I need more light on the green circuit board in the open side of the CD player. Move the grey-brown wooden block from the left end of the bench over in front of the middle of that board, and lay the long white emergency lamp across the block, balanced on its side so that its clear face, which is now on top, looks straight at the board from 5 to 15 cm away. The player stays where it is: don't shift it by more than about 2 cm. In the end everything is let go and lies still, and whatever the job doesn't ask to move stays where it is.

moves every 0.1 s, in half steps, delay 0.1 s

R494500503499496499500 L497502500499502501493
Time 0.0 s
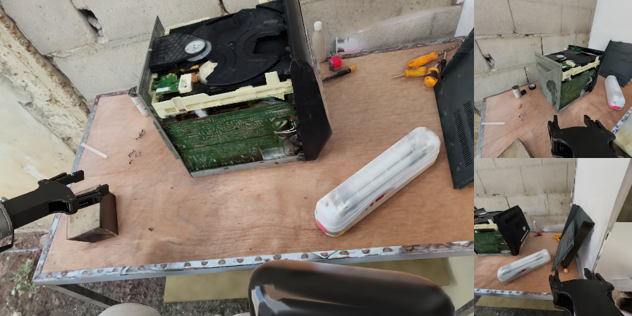C552 R591606298492556582600503508064e594593190 L406608331542559569584502446063e380603247

R487500507499492496500 L493504501497502503493
R475502517499482493500 L486510503494504509495
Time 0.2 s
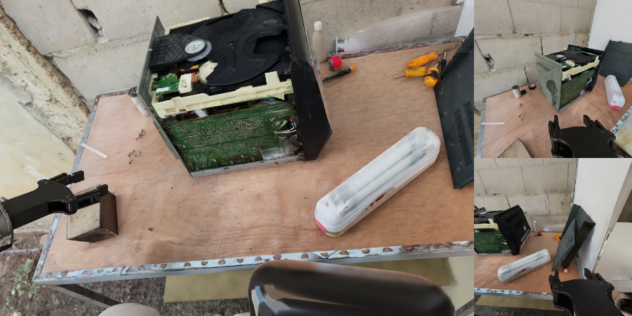C552 R590606299491557582599502510064e596592191 L406608331542560568584502446057e380602248

R463502523499474490500 L479512502492506511500
R455502529497468489500 L472516503489508514500
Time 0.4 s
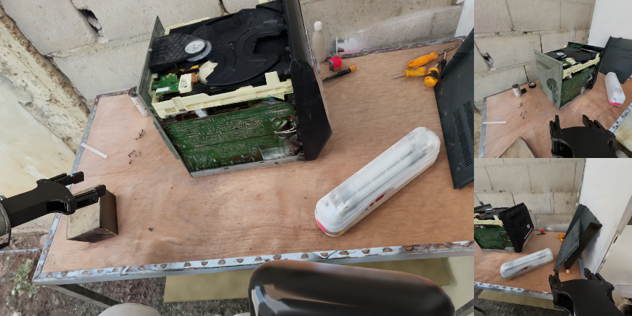C552 R586606301485558580598499519064e598591194 L403609331541563565583504444056e380599249

R449502531496466487500 L467520504486510517500
R448502533497464486500 L463522506485510518500
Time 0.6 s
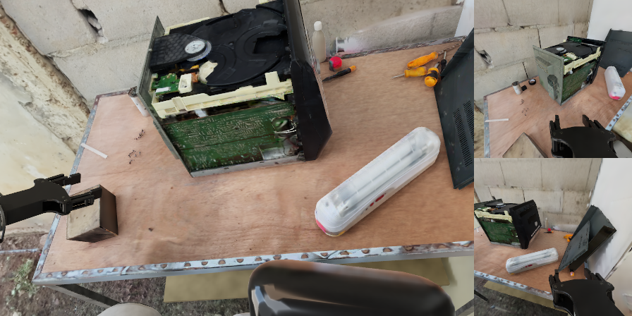C552 R581607304479560577595495530064e602588198 L400611331540569561580506440056e379596252

R448500533497464486500 L462522504485510521500e500444520
R448500533497464486500 L462522504485510521500e503442520
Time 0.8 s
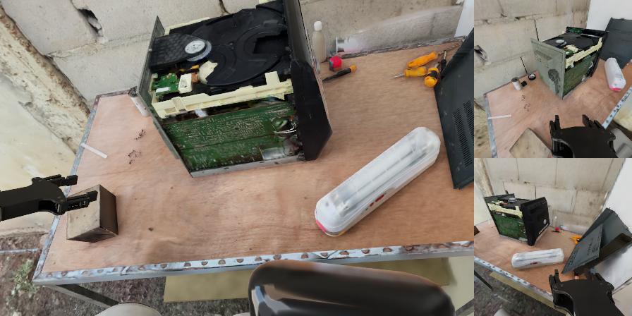C552 R576607308472562574590490542064e606584203 L396614332537575556577509437056e379591254

R446502531497464486500 L459522504483510520500
R446502531496464487500 L459522504483510520500
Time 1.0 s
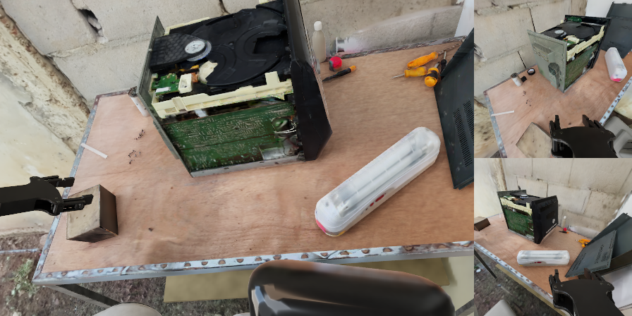C552 R571607311466564569583486554064e609580209 L392616332533580550574511433056e379586256

R448502533496464487500 L460522506483512520500
R448502533497464486500 L460520506483512520500
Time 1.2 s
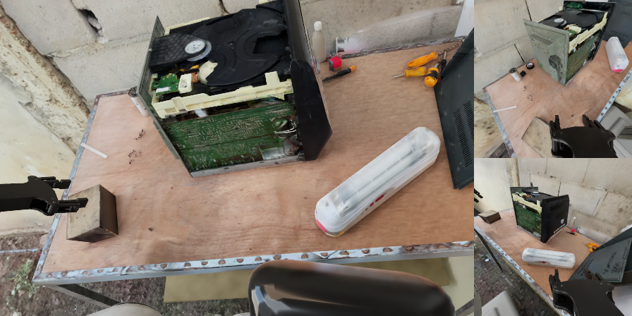C552 R566608314460566563575483564064e610574215 L387619333530585543570512429056e380581260

R446502531497466486500 L460518506485510521500e514452531
R448500530496466484500 L462518504486510520500e516454530
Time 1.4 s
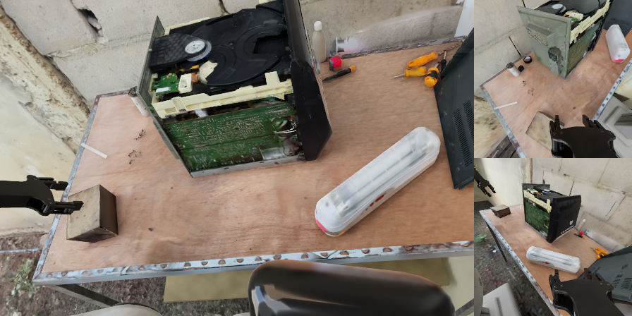C552 R561608318456569557565480573064e610567222 L383621333524590537566513426056e381577264

R448502530496464484500 L462518507486510520500
R451508530497464486500 L462518507486512520500
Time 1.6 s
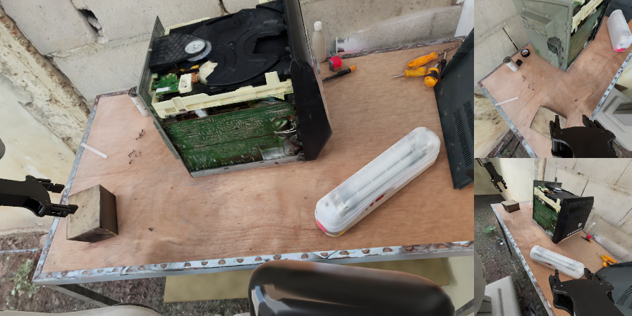C552 R556608321453572551553478582064e607559228 L379624333520593531562513423056e383573268

R455514529496466487500 L460518509486512520500
R465526527494468486500 L463518509486510520500
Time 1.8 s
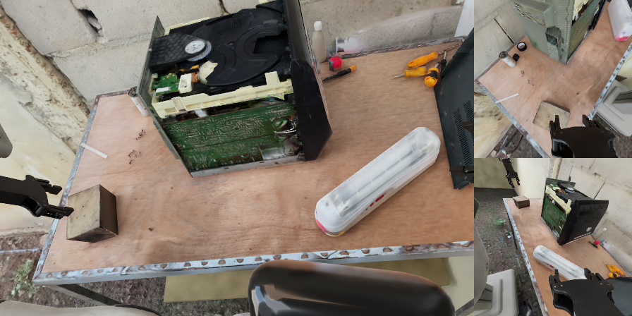C552 R551609324450574544540475588064e601551235 L375626334514596525558513420056e384571272

R472538526493470484500 L465518510486512520500
R479548524491470486500 L463520509486512520500
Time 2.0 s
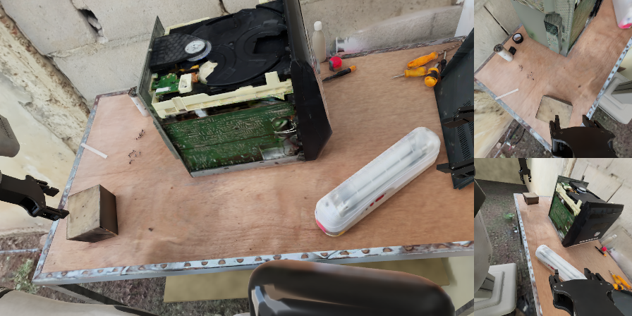C552 R548612327449578537528474592064e594545243 L370628334507598519554512417056e385571277

R479552521491466486500 L463524509486512520500
R480554520491468486500 L465526507485512518500
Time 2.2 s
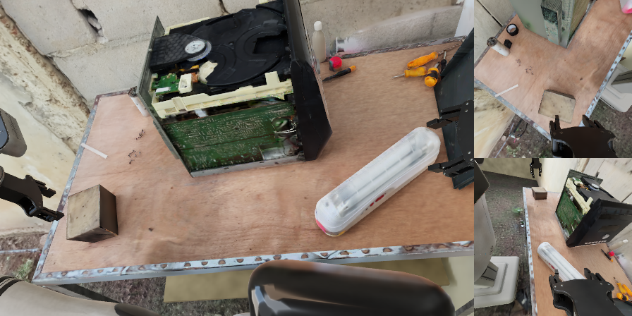C552 R546616330449581530515474595064e589542252 L366631335501599514549512414056e386571282

R479552518493468487500 L463526509485512518500
R479550521493466487500 L465526510486512520500
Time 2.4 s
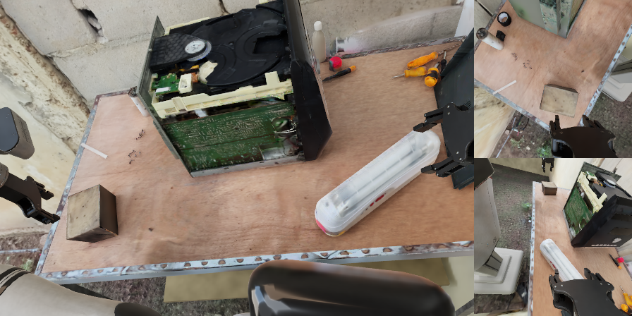C552 R544621332450584523502475597064e585542261 L362634335495600508545510411056e388573286

R479552521493466484500 L463528509486512520500
R479554518493466484500 L462530507485512518500
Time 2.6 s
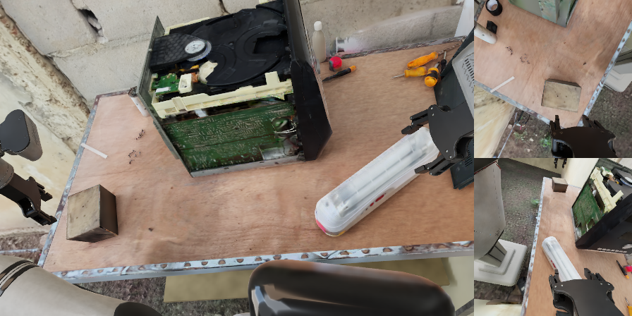C552 R542625335452587516489477597064e581544269 L358636336488599503540508409056e389574290

R479552518494464486500 L462528507485512518500
R483548517493468487500 L468524507487510518500
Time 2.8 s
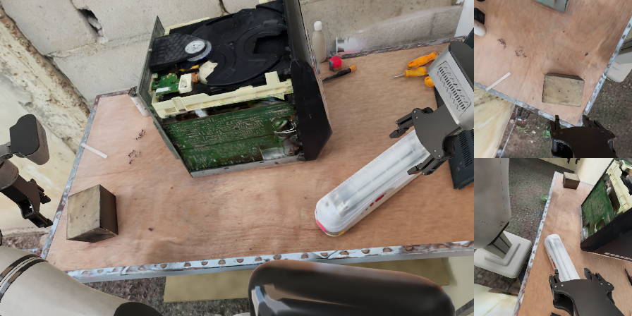C552 R540630337455589509476478595064e577547277 L354639336481598498536505407056e390576293

R485542513494472489500 L473522507489508514500
R486536509496476490500 L477518506492508511500
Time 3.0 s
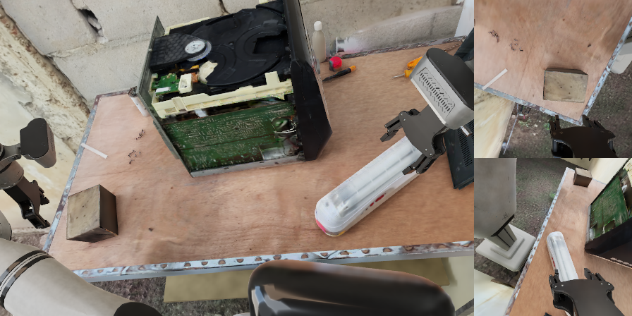C552 R539634339458591503465481592064e574551284 L351642337476597495533503406056e391577296

R489528506496482493500 L484512504494506509500
R492522506497486494500 L487508501494504506500
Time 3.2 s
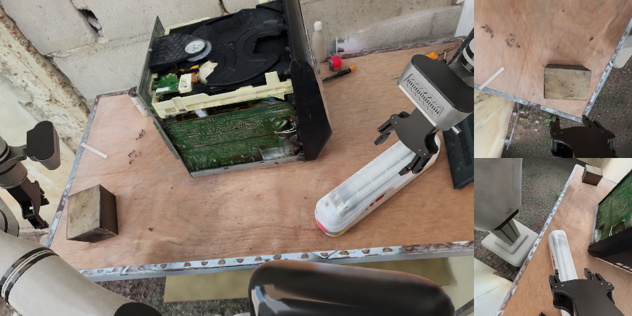C552 R537636340461592500459483590064e571554288 L349643337473596494530503405056e392578297

R493518504497488494500 L487508499494502506500
R494516503497490494500 L493506504
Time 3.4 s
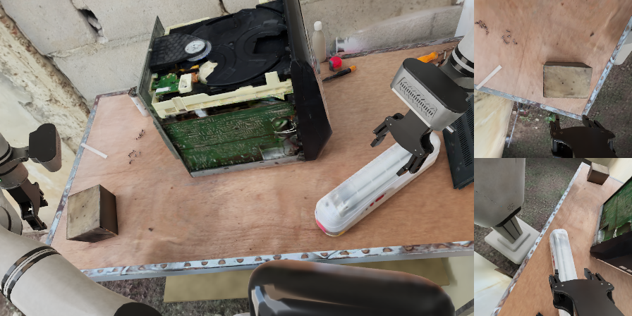C552 R537638341463593498455484588064e569556290 L348644337471595492530501405056e392579298

R494514503497490497500 L493506501499502504500
R497510500499494499500 L494504500
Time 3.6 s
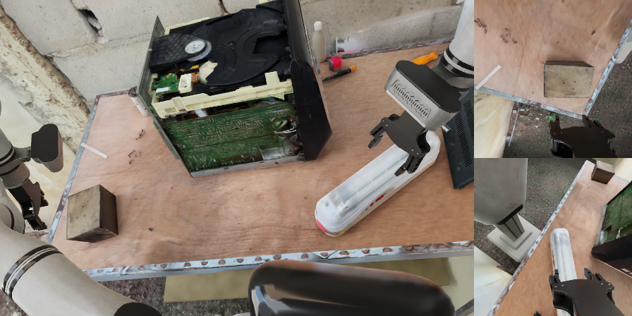C552 R536639342464593496452485586064e568558292 L347644338469595492529501404056e392579298

R497512500497494497500 L493504499497502503500
R496510504499492496500 L494504500497502503500
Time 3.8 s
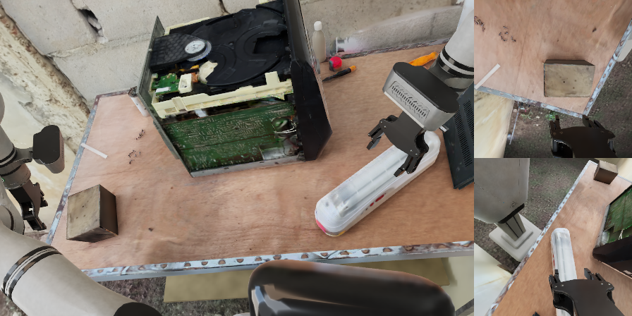C552 R536640342464593495451486586064e567559293 L347644337469595492529501404056e392579298

R496512501500492497500 L496504501
R499508499
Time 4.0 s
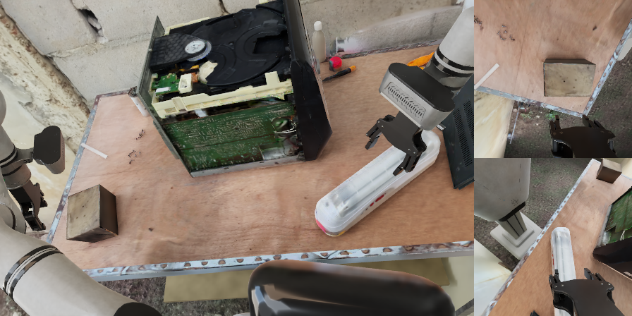C552 R535641342466594494448486584064e566561294 L346645337468594491528501404056e392580298

hold
hold
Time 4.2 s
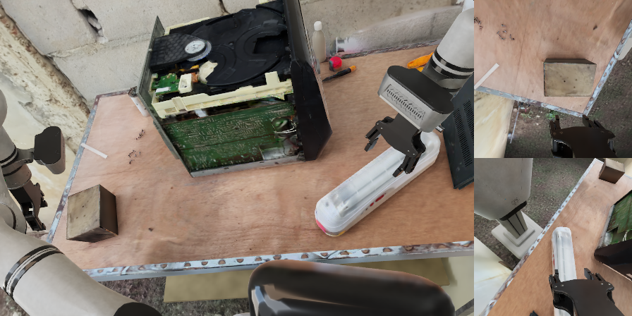C552 R536641342466594494447486584064e566561295 L346645337468594491528501404056e392580299

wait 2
R497512500 L501510501
R497522500 L501518501
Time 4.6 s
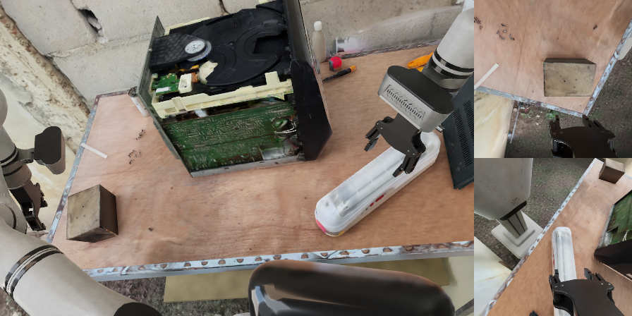C552 R535642343466594494447486584064e566561295 L346645338467594491528501404056e392580298

R497536500 L504538501
R496546501 L508552503
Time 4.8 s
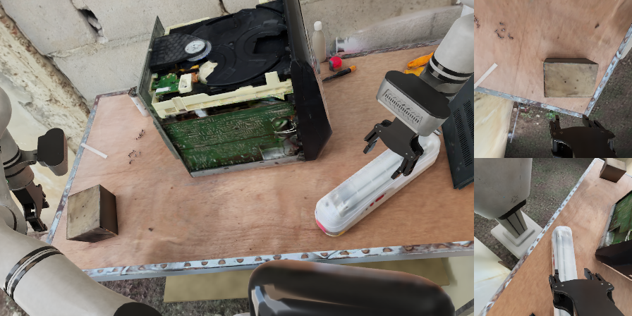C552 R535645343466594494447486584064e566562295 L346648338467594491528501404056e391582298

R496542501 L514556503
R497534500 L517550503
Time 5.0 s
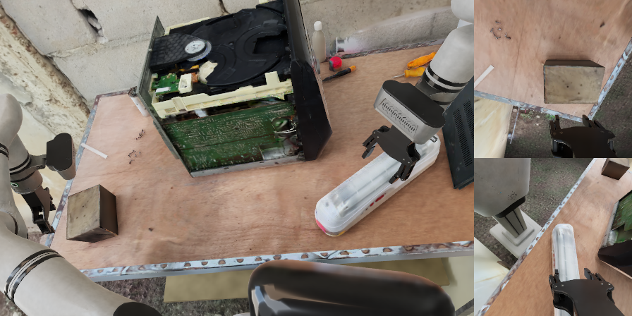C552 R535650343466594494447487584064e566562296 L347654338467594491528501404056e390584297

R500528500 L525534508499504499500
R501528499 L531518511499508499500
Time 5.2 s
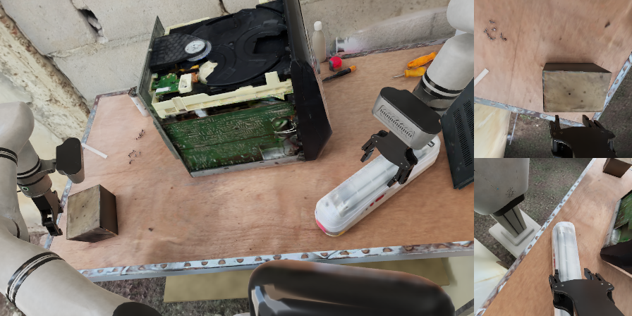C552 R534653343466594494447486584064e567563296 L350658339467594491527500404056e389586297

R500522500 L537506517500514497500
R499516499 L541504521501518496500
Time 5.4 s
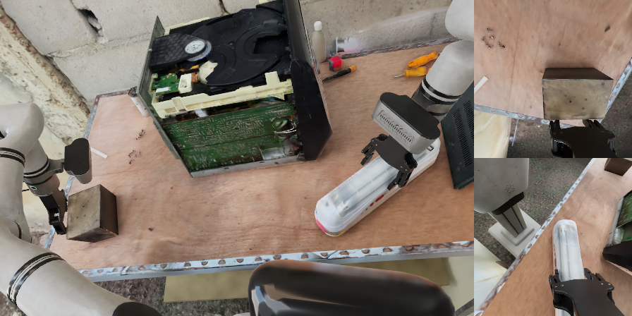C552 R535655343466594494447487584064e567564296 L352658341466594492523500403056e389587296

R499506499500500500460 L554502525501522493500
R500504500500500500460 L561502527501526493500
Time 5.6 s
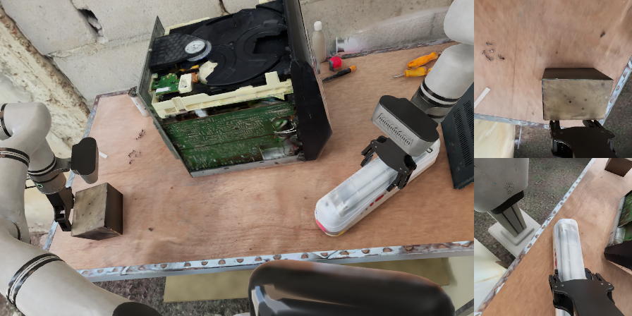C552 R535655343466594494447486584064e567564296 L357658343467594495515500401056e389587296

R500504500499500501460 L571502525500528492500
L574500522500528492500
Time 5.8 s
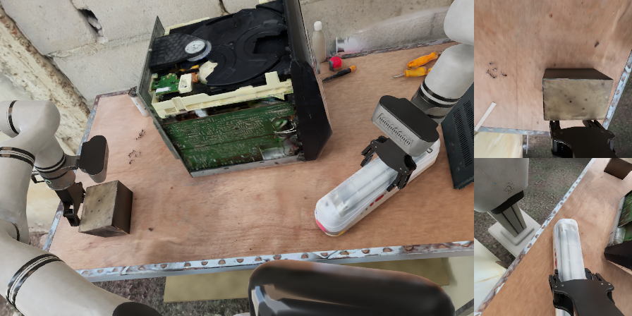C552 R535655343466594494447486584064e567564297 L364659346469595498505500400056e389587296

L554500514500518494500
R500502500 L555500510500516494500
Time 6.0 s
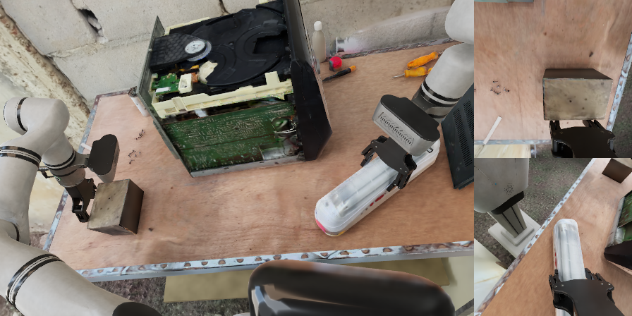C552 R535655343465594493447486584064e567565297 L369659348471596501498500400056e389587296

R500500500 L567500510500518494500
L559502508499516493500
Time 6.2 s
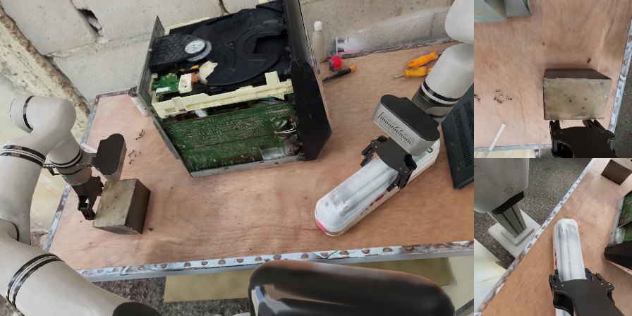C552 R535655343465594493447486584064e567565297 L375658349471596502492500400056e389587296

R499496499 L558502504499514493500
R499492499 L568500500500514494500
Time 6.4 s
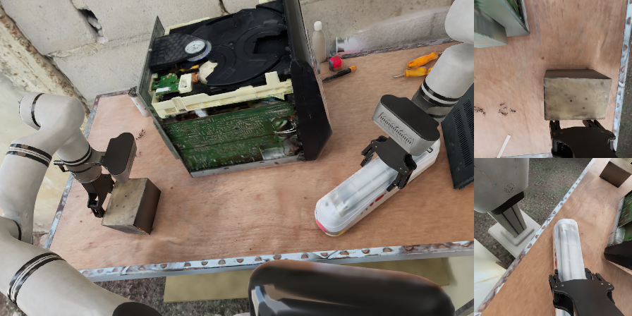C552 R535655343465594493447486584064e567565297 L379658349473596503488500401056e389587297

R500492500 L559502500499512493500
R499482499 L558502495499510493500
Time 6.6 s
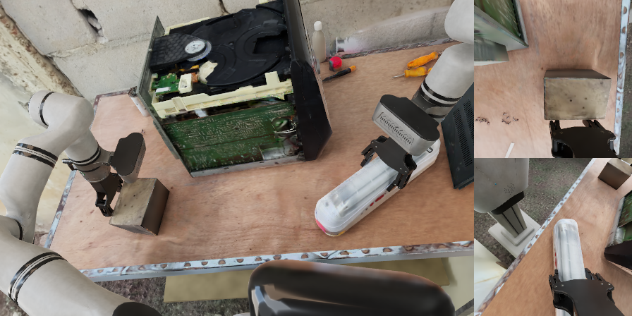C552 R535655342466594493447487584064e567565297 L387659349476597504483500402056e390587297

R496472499 L565500494500510494500
R493472501 L559500494499510493500
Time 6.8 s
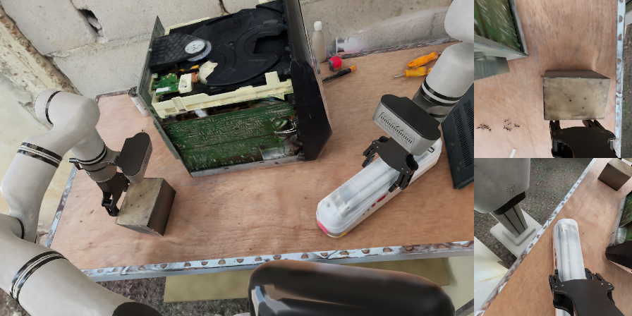C552 R535654342466594492447488584064e567564296 L392659348477597505480500402056e390587298

R492466503 L558500493499506493500
R492460500 L566500487499506493500
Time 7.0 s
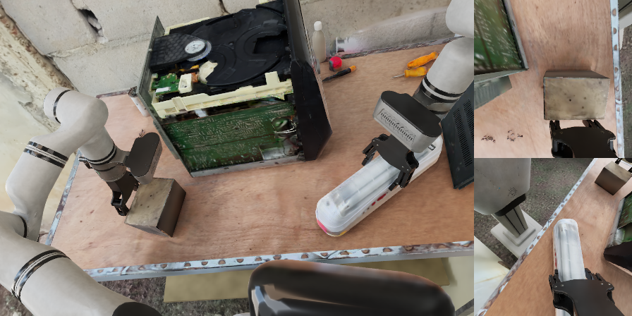C552 R535652342467594492447488584064e567563296 L396659348478597505479500402056e391588299

R492464500 L559500491499508493500
R490460499 L557500488499504496500
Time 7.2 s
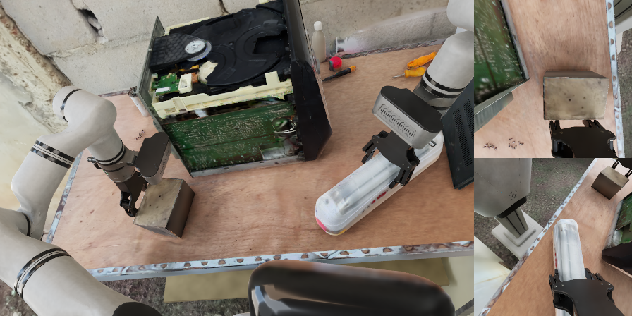C552 R534649341466594492447488584064e566562295 L403659347481598505476500403056e392588300

R489452497 L566500484499500496500
R489458500 L558500487497504494500
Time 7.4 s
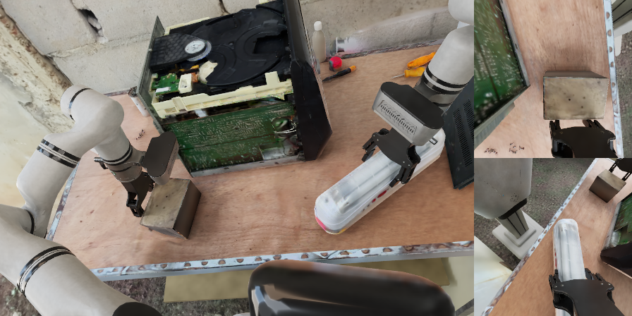C552 R534645340467594492447488584064e566561295 L409659345482598505477500403056e393589302

R489460500 L554500486497502494500
R490456496 L562500480499496496500e514492514
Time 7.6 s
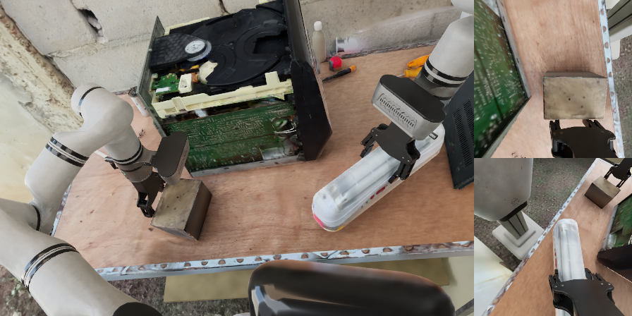C552 R533643340467594492447488584064e566560294 L413658344483598504477500403056e394589304

R490462499 L556502483499500493500e510486510
R492468500 L554500486499500493500
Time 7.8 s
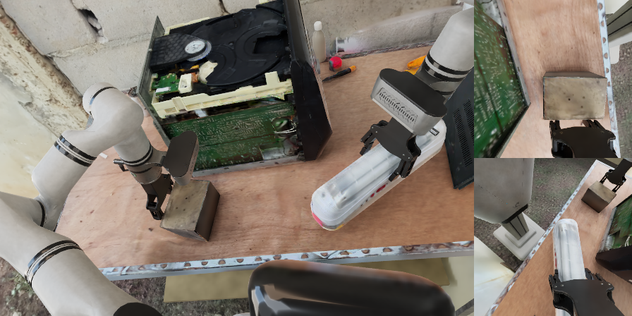C552 R533639340466594492447488584064e565559294 L420659342485599504477500403056e396588305

R493468499 L559498480499492496500
R492472500 L556500483499498496500
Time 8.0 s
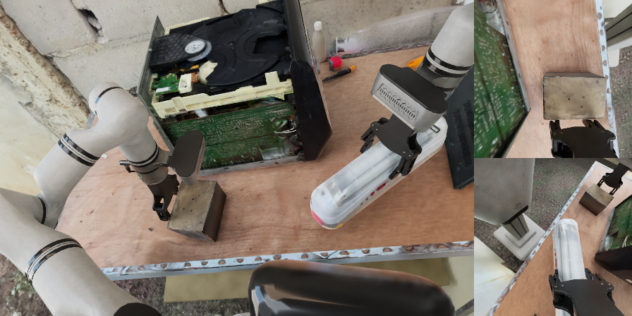C552 R533637340466594492447488584064e565559293 L425659341486599503482500402056e397588307

R493480501 L554500483499496496500
R493482501 L559500480497488494500
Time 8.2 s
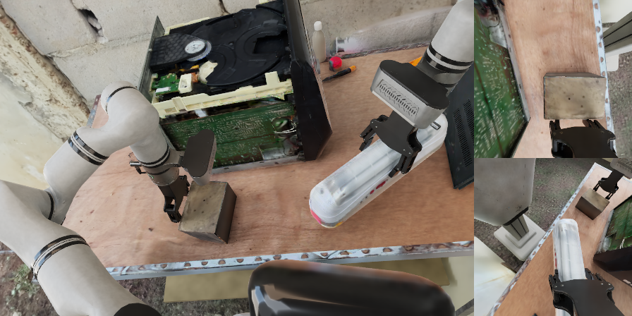C552 R532636339466594492447488584064e565558293 L429659339487599503484500401056e399588309

R493484501 L556500483499494493500e517488514
R494488500 L545500486499496496500e514484508
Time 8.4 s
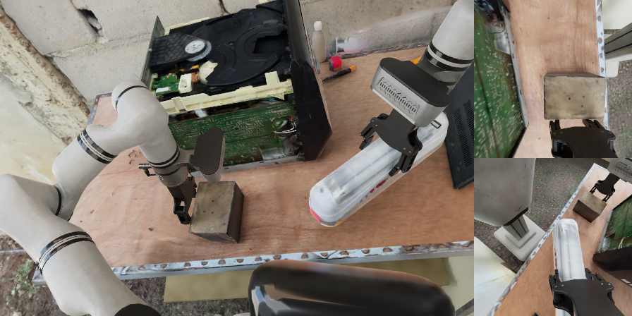C552 R532635340466594493447488584064e565558293 L436659338489599501487500401056e401588310

R494492500 L538498487500492497500
R494492500 L541498490500494494500
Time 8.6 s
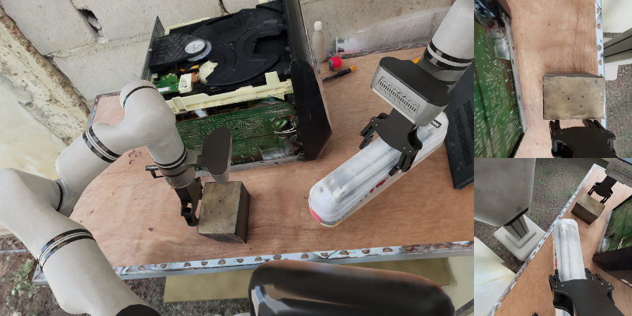C552 R532635339466594492447488584064e565558293 L439659337490599501491500400056e403587311

R494490503 L528500491
R494490503 L523500491500496497500
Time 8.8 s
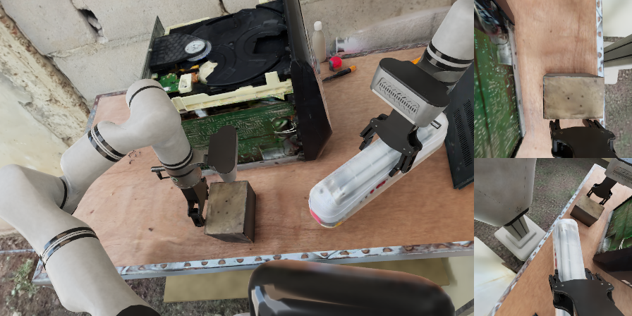C552 R532635339466594493447488584064e565558293 L442659336491600501492500400056e404587312

R496494501 L523500491499494499500
R497496500 L523500491499496499500
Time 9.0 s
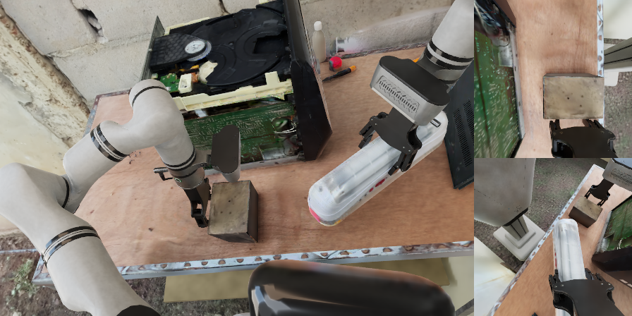C552 R532634340466594493447487584064e565558293 L444659335491600501494500400056e405587313

L518500493500496497500
L517500494
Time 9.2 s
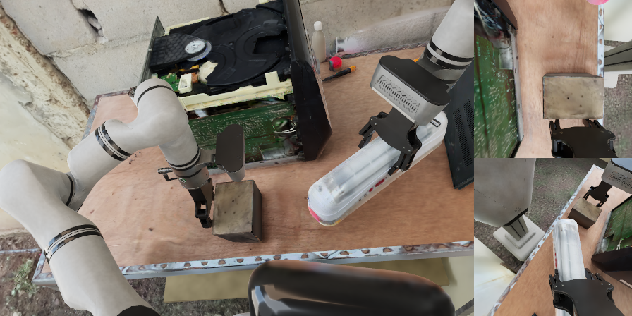C552 R532634340466594493447487584064e565558293 L445659335491600501496501400056e406587314

L514500494e503488500
L516500496499498499500e504488501
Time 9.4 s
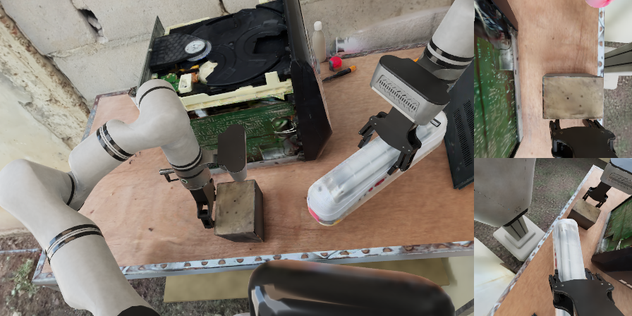C552 R532634340466594493447487584064e565558293 L447659334492600501496500400056e406586314

L513498496
L513498496500498497500
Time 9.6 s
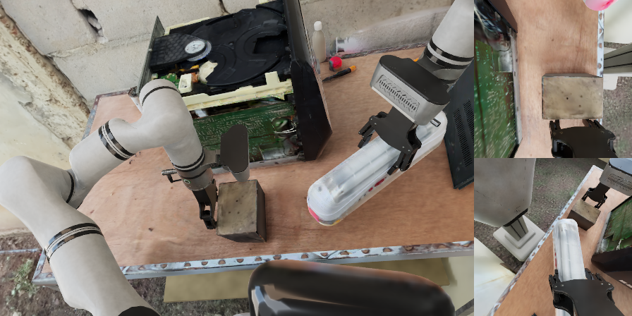C552 R532634340466594493447487584064e565558293 L447659334492600501498500400056e407585314

L510500496
L506500497
